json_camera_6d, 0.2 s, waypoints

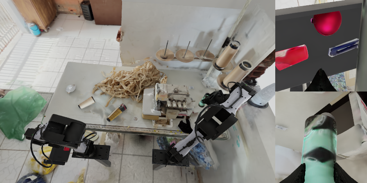R 402 49 883, -41 7 91, -75 55 -38, 28. L -449 283 908, -1 29 96, 21 -94 28, 0. Camera 926, 3 -52 -85
{"right": {"position": [0.402, 0.049, 0.883], "rotation": [0.521, 0.835, 0.177, -0.747, 0.546, -0.379], "gripper": 0.028}, "left": {"position": [-0.449, 0.283, 0.908], "rotation": [-0.978, -0.202, 0.053, 0.208, -0.937, 0.281], "gripper": 0.000}}

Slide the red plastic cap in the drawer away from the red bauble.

{"right": {"position": [0.402, 0.049, 0.883], "rotation": [0.520, 0.836, 0.177, -0.747, 0.545, -0.380], "gripper": 0.000}, "left": {"position": [-0.460, 0.297, 0.942], "rotation": [-0.998, 0.049, -0.043, -0.060, -0.950, 0.306], "gripper": 0.000}}
